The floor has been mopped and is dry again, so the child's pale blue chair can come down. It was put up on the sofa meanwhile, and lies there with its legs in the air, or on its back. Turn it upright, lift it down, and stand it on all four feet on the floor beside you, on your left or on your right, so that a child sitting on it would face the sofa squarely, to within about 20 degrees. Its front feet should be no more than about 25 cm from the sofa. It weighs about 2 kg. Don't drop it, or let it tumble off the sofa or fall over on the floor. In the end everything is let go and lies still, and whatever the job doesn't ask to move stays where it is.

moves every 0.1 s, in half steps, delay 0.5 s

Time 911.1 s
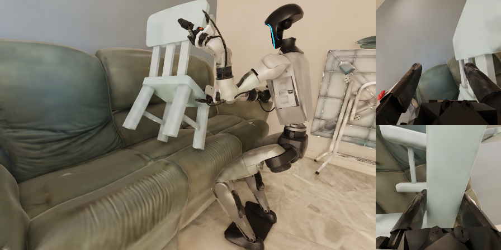C517 R512536494410504544518413545046e595531482 L496461456435456562542546578079e542522434

R503506501 L537472525504522503500e499470528
R503506501 L532478525502520503500e501476522
R504506503 L525482525498514505500e502484515
R503506501 L521488525496510505500e500490509
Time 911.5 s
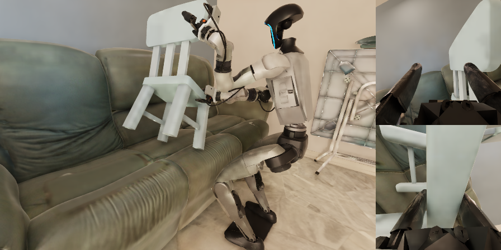C517 R512536494410504544518413545046e595531482 L501453456443450565554537575079e539514443

R503506501 L517490523494508506500
R503506501 L518490524494508506500
R503506501 L518490524495508507500
R503506501 L517490523495506507500
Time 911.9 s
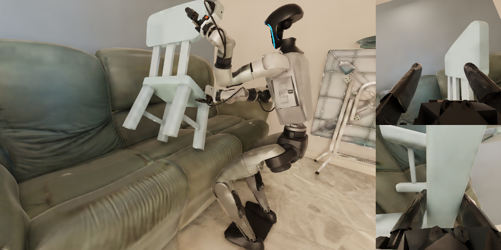C517 R512536494410504544518413545046e595531482 L505450457449447567562532572079e539510448

R503506501 L512492518494506506500
R503506501 L509494511496504505500
R503506501 L504496507
R503506501 L503498505
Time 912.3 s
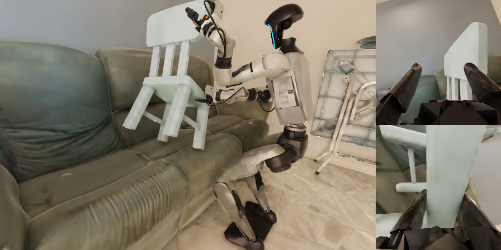C517 R512536494410504544519413545046e595531482 L505450457449447568563531571079e539509448

R503506501
R503506501
R503506501
R503506501
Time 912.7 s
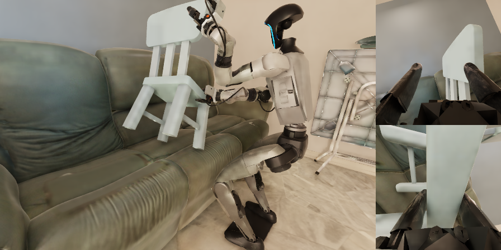C517 R512536494410504544519413545046e595531482 L507449459452447570563534569079e539509448

R503506501
R503506501 L519498522499496498500
R503506501 L538496543498492497500
R503506501 L536496540500490496500
R503506501 L537496541501490497500
R503506501 L541496548500488496500e509500516
R503506501 L532498537499490498500e505498509
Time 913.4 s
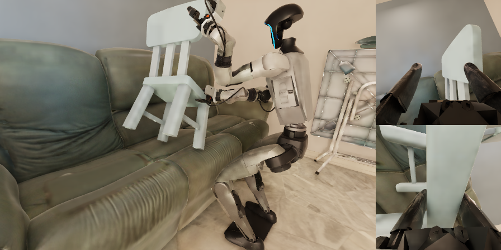C517 R512536494410504544519413545046e595531482 L507449461453448571564535568079e539509449

R503506501 L529498539498490497500
R503506501 L528498546500490496500
R503506501 L510500556498486492500
R503506501 L489504554496482489500
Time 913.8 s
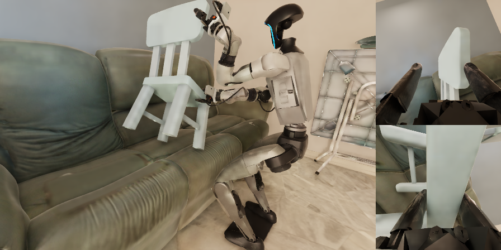C517 R512536494410504544519413545046e595531482 L514448469450449570562535570079e541509453

R503506501 L463510548495480487500
R503506501 L448516542494480485500e524506528
R503506501 L443516534493484488500
R503506501 L443516525493488488500
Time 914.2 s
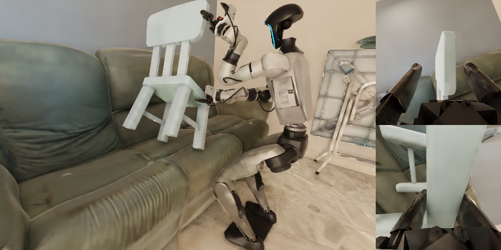C517 R512536494410504544519413545046e595531482 L521447479446451569559536572079e543508456

R503506501 L441514517495490487500
R503506501 L445514517495492487500
R503506501 L463508507498494492460
R503506501 L481504499500498496460
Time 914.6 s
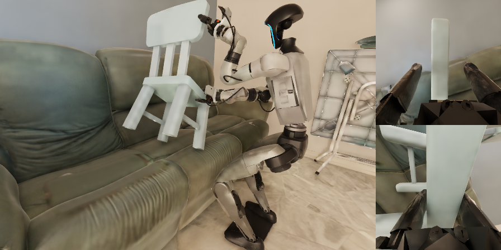C517 R512536494410504544519413545046e595531482 L515450490437460566555536575079e547508462

R503506501 L493498495502498499460
R503506501 L494498494502498499460
R503506501 L499500498502502499467
R503506501 L499500498502502499468
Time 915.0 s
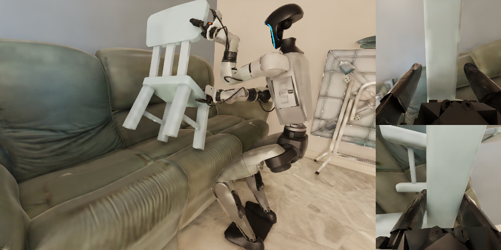C517 R512536494410504544518413545046e595531482 L507452493431467564554536576071e548508463

R501506502 L500500500502502499468
R501506502 L501500502500502500468
R503506501501500497533
R503506501501500497533
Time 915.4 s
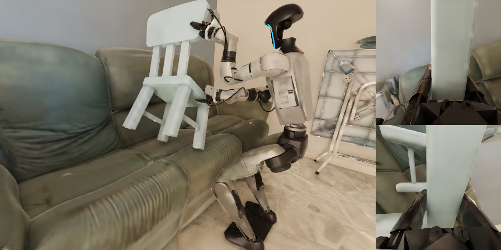C517 R512536494410504544519413545046e595531482 L505452493429466562552535578033e548508463

R501504502501500497527
R495488491500496504507
R495488491
R496490493
